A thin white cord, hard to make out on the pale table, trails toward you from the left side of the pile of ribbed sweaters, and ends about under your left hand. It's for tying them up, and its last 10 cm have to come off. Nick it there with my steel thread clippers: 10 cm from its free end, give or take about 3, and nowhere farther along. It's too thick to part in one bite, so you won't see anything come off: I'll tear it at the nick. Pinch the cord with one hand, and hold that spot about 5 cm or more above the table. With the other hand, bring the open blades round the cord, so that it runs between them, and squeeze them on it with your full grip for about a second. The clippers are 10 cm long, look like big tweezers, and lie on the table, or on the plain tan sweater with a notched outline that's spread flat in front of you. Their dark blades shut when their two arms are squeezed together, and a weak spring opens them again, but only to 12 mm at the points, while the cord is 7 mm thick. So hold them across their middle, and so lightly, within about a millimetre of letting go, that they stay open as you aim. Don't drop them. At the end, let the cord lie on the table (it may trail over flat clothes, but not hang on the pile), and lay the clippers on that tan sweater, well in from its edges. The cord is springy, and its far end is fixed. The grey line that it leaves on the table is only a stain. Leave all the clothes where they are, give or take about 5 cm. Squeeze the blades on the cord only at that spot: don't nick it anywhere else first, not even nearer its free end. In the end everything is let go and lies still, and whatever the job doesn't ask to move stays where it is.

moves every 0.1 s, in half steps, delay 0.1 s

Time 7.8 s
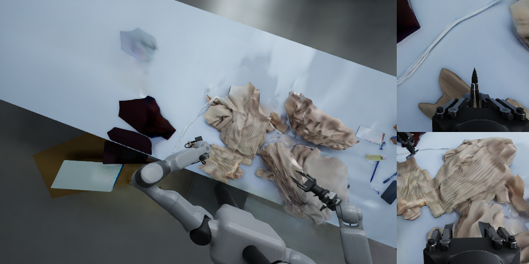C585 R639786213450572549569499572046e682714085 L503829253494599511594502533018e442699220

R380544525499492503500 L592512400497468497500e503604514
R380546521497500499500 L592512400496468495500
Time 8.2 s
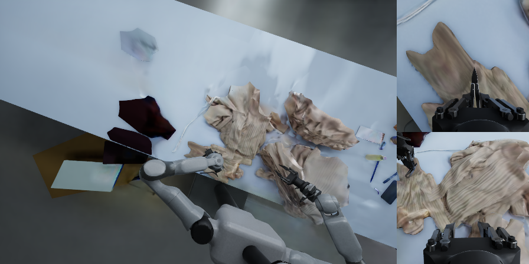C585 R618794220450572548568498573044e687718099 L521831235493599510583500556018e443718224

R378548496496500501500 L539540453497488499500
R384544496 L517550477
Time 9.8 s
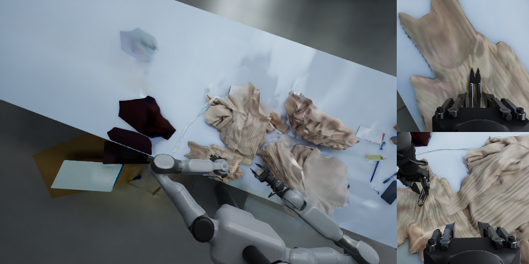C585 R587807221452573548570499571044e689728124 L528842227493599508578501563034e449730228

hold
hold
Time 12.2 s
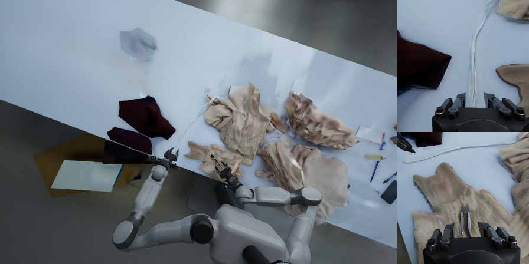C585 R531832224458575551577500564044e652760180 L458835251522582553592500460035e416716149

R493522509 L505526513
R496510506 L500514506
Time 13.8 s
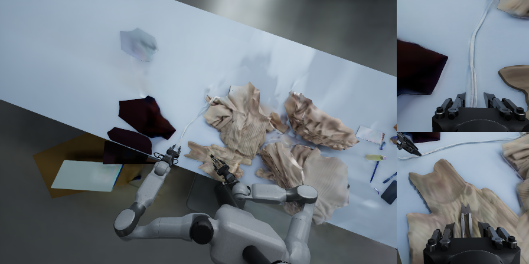C585 R528837226458575552578500563044e649761182 L461842255523582552592500460035e416718159

R500508500 L503508503
R500508500 L503508503500502500500
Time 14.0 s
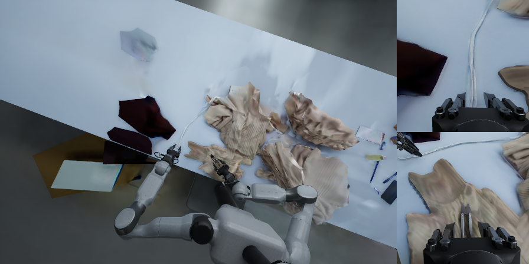C585 R528838227458575552578500563044e649761182 L461843255523582553592500460035e416719160

R500506500 L501508502
L501508502
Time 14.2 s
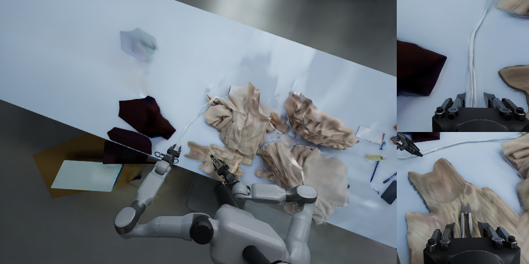C585 R528839227458575552578500563044e649762182 L461843256523582552591500459035e416719161

L500510500
Re500510494 L500510500
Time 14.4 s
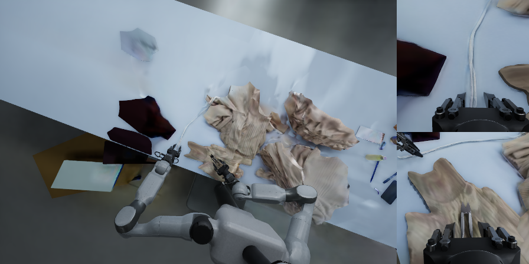C585 R528839227458575552578500563044e648762182 L461844256524582552591500459035e416719162

Re500510494 L498510501
L500510500
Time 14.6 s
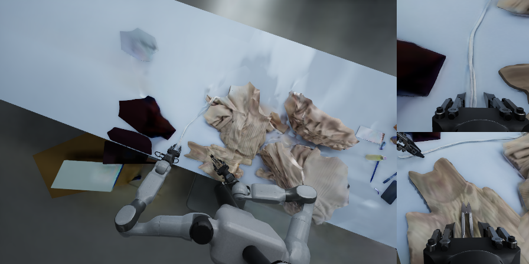C585 R528839226458575552577500563044e648762181 L462845256524582553591500459035e416719163

L499514496
R500500500 L500500500500500500500
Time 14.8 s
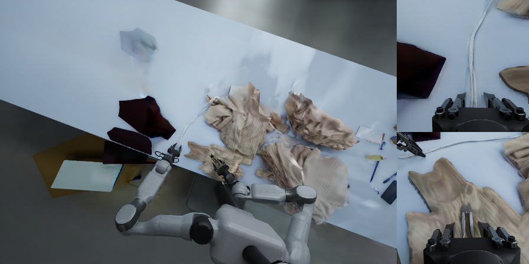C585 R528839226458575552577500563044e648763181 L462845257524581554591500459035e416719164

L500500500
L499500498
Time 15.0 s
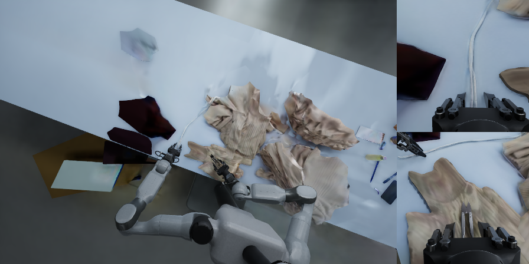C585 R528839226458575552578500563044e648763181 L462845258524581554591500459035e416719165

hold
R501504502
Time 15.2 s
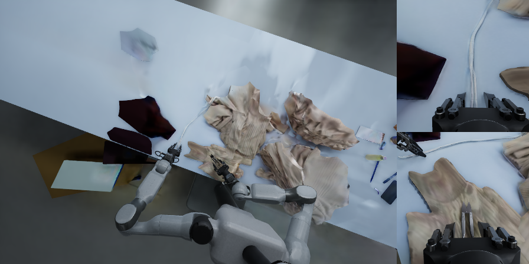C585 R528839226458575552577500563044e648763181 L462845258524581554591500459035e416719164

R501508502
R500508500
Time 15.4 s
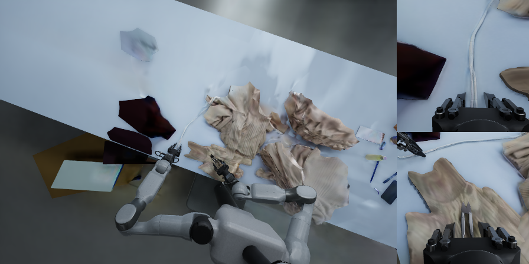C585 R528839227458575552578500563044e648763181 L462845258524581554591500459035e416719164

R499510498
R499510498
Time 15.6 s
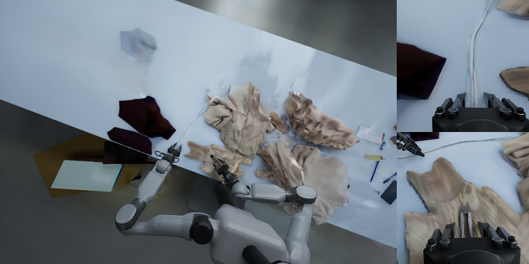C585 R528840227458575552578500563044e648763181 L462845258524581553591500459035e416719164

R499510498
R497510499
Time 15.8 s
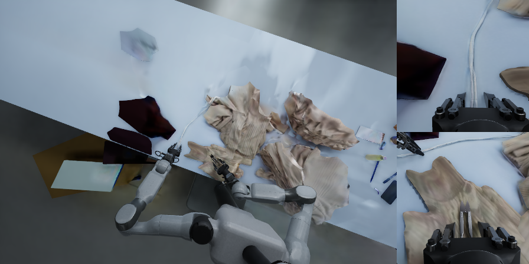C585 R528841227458575552578500563044e648763181 L462845258524581553591500459035e416719164

R497510497
R497510497
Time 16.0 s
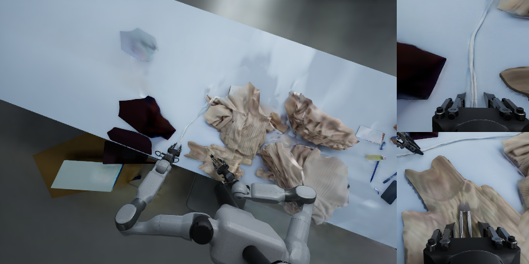C585 R528841227458575552578500563044e648764181 L462845258524581553591500459035e416719164

R499512496
R500514494e499514490
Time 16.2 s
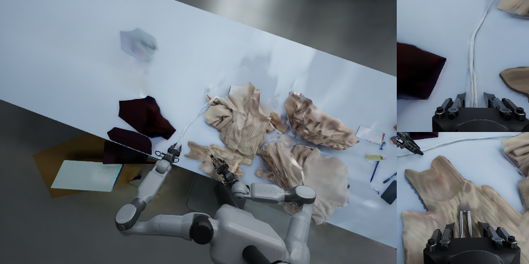C585 R528842228458574552578500563044e648764180 L462845258524581553591500459036e416719164

R500500500
R500500500500500500500
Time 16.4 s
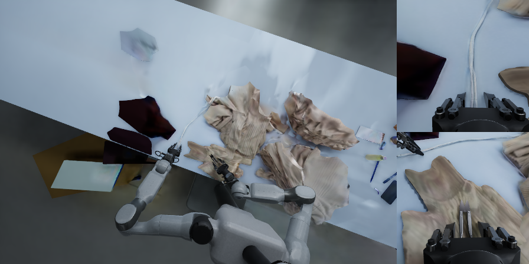C585 R528842228458574552578499563044e648765180 L462845258524581553591500459036e416719164

hold
R501504497
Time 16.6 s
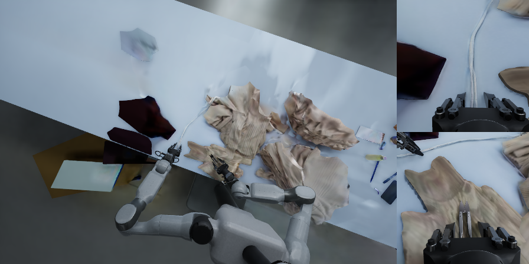C585 R528842228458574553578499563044e648765180 L462845258524581553591500459036e416719164

R501504496
R501502496
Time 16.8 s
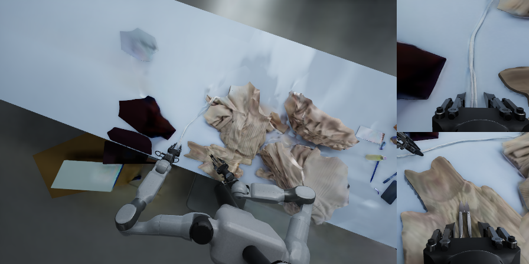C585 R528842228458574553578499563044e648765179 L462845258524581553591500459036e416719164

R499502498500500500477 L500500500502500499464
R499502498500500500477 L500500500502500499464
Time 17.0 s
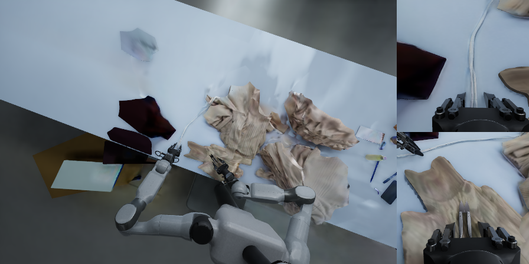C585 R528842228458574553578499563041e648765179 L462845258524581554591500459030e416719164

R501502497500500500483 L500500500500500500476
R499502498500500500495 L501498502500500500495
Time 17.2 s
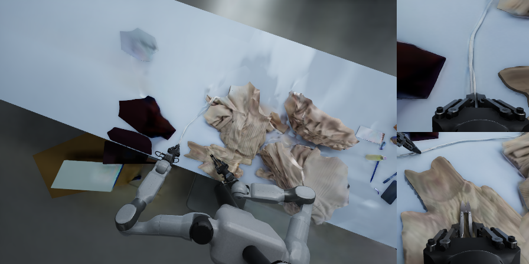C585 R528842228458574553578499563024e648765179 L462845257524581553591500459006e416719164

L501498502500500500495
L501498504502500499495
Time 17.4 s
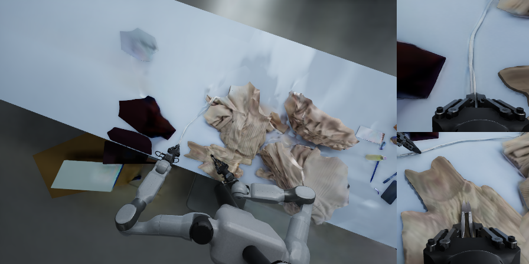C585 R528842228458574553578499563022e648765179 L462845257524581553591500459006e416719164

hold
hold
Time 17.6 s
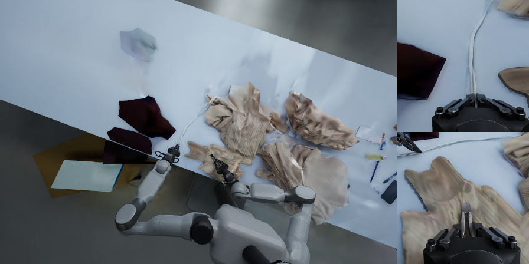C585 R528842228458574553578499563022e648765179 L462845257524581554591500459006e416719164

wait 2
R500488500 L500482500
R500478500 L500464500
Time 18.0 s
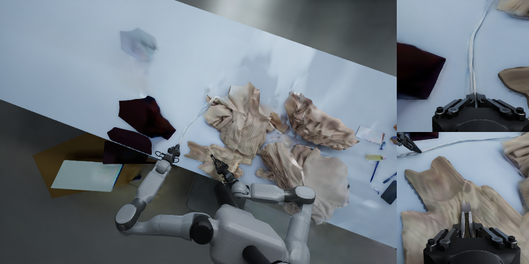C585 R528842228458574553578499563022e648765179 L462844257524581554591500459006e416719163

R498458501 L507446502506502498495
R498442507 L515438501509504497495
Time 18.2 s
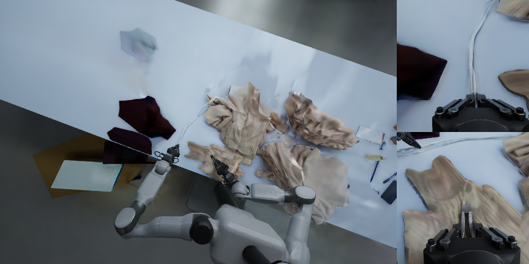C585 R528841227458575552577499563022e648764180 L462840257524581554591500459006e416719159

R495436510501500504500 L531448498522508490495
R492438513 L545460497535514486495
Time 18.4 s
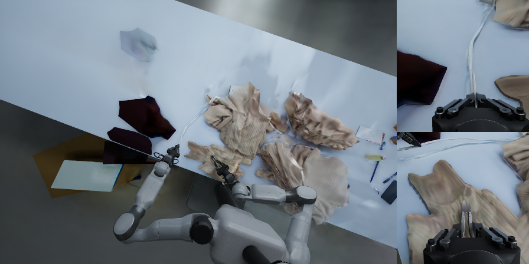C585 R528836226458575552577500563022e649763180 L464834258527577558590501457006e416718154

R489448517496496512500e519462512 L547476484535516486495
R481458517491492522500e532456506 L547476484535516486495
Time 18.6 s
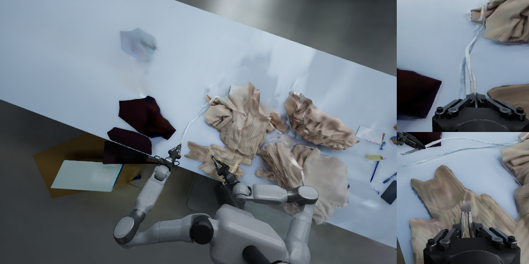C585 R527831227456575550577503564022e650761181 L468830257534567566588503452006e416718150

R490470527489492523500 L549474487535516486495
R491478529489494523500 L544476487535514486495e506534481
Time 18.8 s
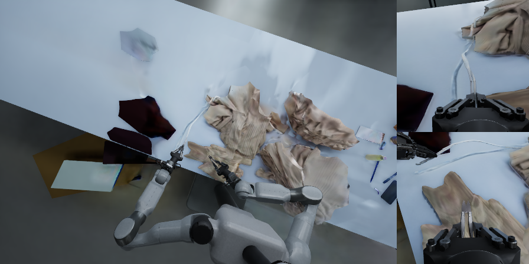C585 R524828227448573544573512567022e653757182 L474827256542555572585505447006e417720148

R490480531489494523500 L543476489537514485495e508546480
R488480527489494523500 L542476492537514485495
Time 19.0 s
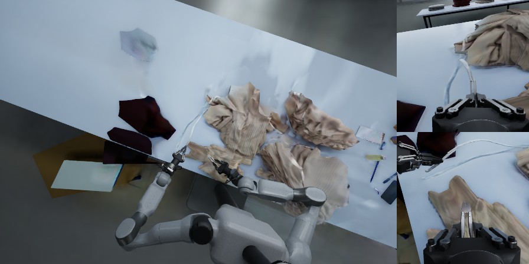C585 R522827228440570539570522568022e655755181 L479824255549543576582508443006e417723146

R489480529489494523500 L538478493533514486495
R488480527488494521500 L535482492530512488495e524576460
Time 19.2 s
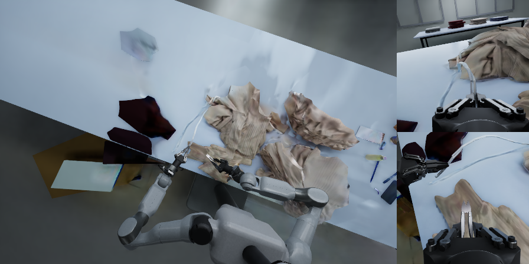C585 R520825229433567533565531569022e657755180 L484821254555529578579512440006e418728144

R486482528488494521500 L528486495526510489495e531582445
R484480527487494524500 L521486499522506490495
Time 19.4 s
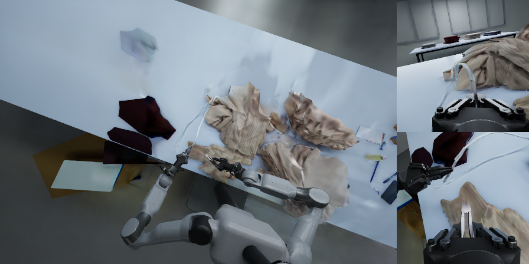C585 R518824231427563528560540569022e658754179 L488819253560519578576515437006e420735141

R486482526487494524500 L514488504515504495495
R484482527489494523500e493496509 L511494500509502497495e529548462
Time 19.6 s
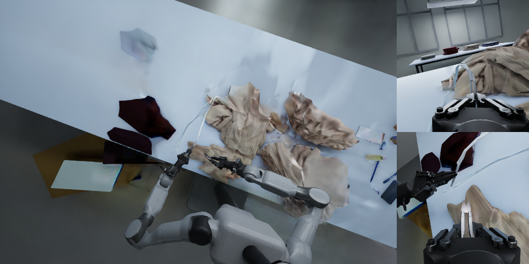C585 R516822232421558522555549568022e658754179 L490817253562512578576517437006e423741137

R481482524487492524500e486498513 L504496499e534548452
R480484522486492522500 L495496504
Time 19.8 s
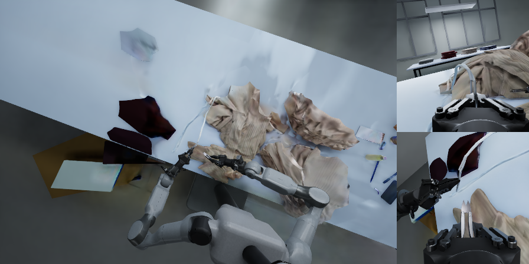C585 R515821233416551517548557567022e657754180 L491817252563509577575518436006e425745134

R477486531493496515500 L496494508
R469484534497498510500 L499498503e522526473
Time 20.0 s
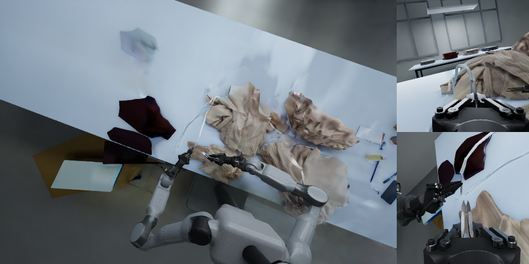C585 R513820235412546512542563565022e655755181 L491817252563509577576518437006e427748131

R464482530 Le531534466
R465482527 L495496504
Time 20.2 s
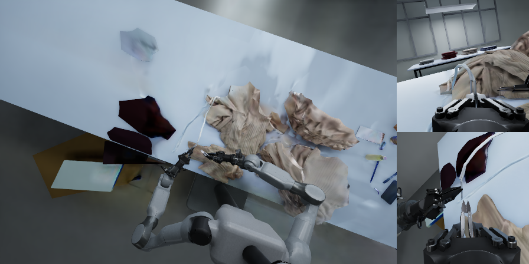C585 R510819238411544511541565565022e652756183 L491817252563509577575518437006e429749130

R473484520 L499498504
R483486517 Le529530473
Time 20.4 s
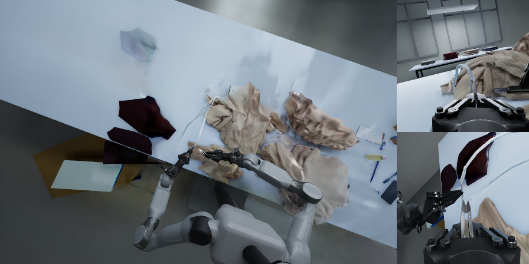C585 R507819240411544511540565564022e650756185 L491817253563508578576518437006e430751128

R492488513 Le530530470
R497488510 L496498501
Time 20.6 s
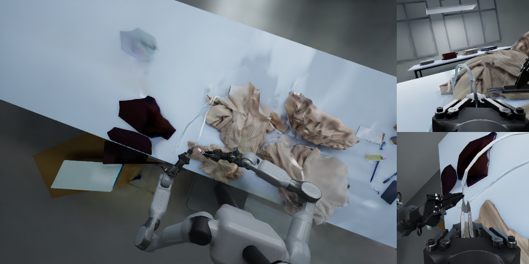C585 R506819241411544511540565565022e648756186 L491817253563509577575518437006e432753127

R498490507
R498490505
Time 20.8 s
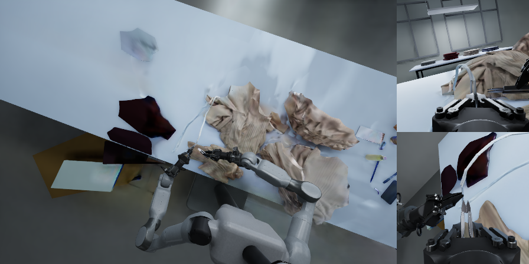C585 R506818241411544511540565565022e648756186 L491816253563508578576518437006e432753126

R498490505
R498490505
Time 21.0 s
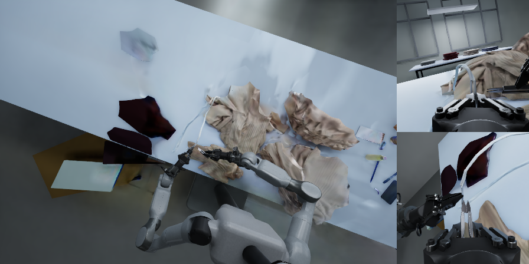C585 R506818241411544511540565565022e648756186 L491817253563508578576518437006e433754125

R499492503
R498494501
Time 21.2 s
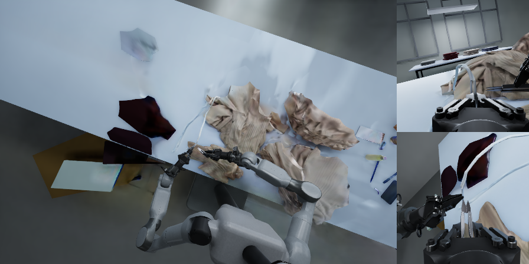C585 R506818242411544511540565565022e648756186 L491817253563508578576518437006e433754125

hold
hold
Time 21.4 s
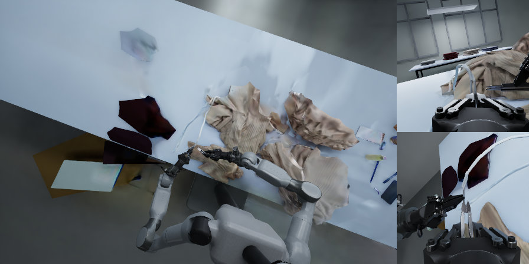C585 R506817242411544511540565565022e648756186 L491817253563508577576518437006e433754125

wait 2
R499498503
R497498503
R494496506
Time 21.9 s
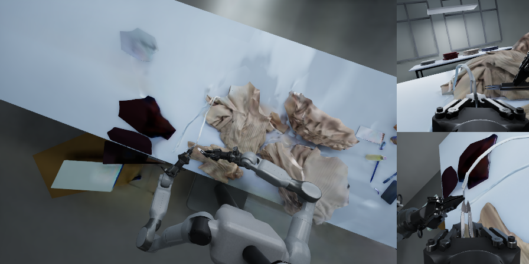C585 R505817242411544511540565565022e648756186 L491817253563508577576518437006e433754125

R492494507
R489494510
